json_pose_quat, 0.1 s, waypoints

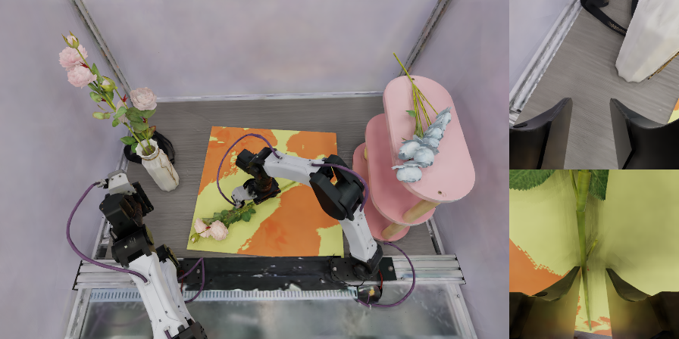R 274 -24 15, -2 2 -100, 86 50 0, 27. L 191 402 171, 82 38 -43, 42 -91 0, 40. Camera -156 13 955, 49 2 -87, -1 -100 -3
{"right": {"position": [0.274, -0.024, 0.015], "rotation": [0.012, -0.498, -0.867, -0.005], "gripper": 0.027}, "left": {"position": [0.191, 0.402, 0.171], "rotation": [0.117, -0.826, -0.182, -0.520], "gripper": 0.040}}

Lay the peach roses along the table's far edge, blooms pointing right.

{"right": {"position": [0.275, -0.023, 0.020], "rotation": [0.013, -0.494, -0.869, -0.005], "gripper": 0.028}, "left": {"position": [0.192, 0.401, 0.171], "rotation": [0.115, -0.826, -0.181, -0.522]}}
